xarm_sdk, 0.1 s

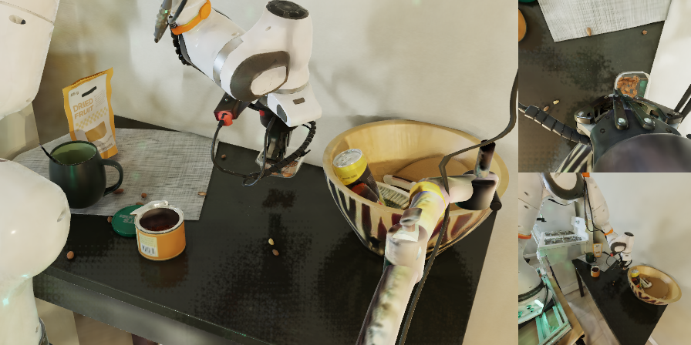R 635 -165 67, 18 9 -98, 98 -5 18, 3. Camera -431 -441 761, 81 24 -54, 28 -96 0
arm.set_servo_cartesian([635.4, -164.7, 66.7, 169.8, -5.5, 88.2])
arm.set_gripper_position(27)

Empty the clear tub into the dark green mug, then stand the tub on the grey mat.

arm.set_servo_cartesian([625.0, -148.0, 126.1, 170.1, -5.9, 100.8])
arm.set_gripper_position(1)
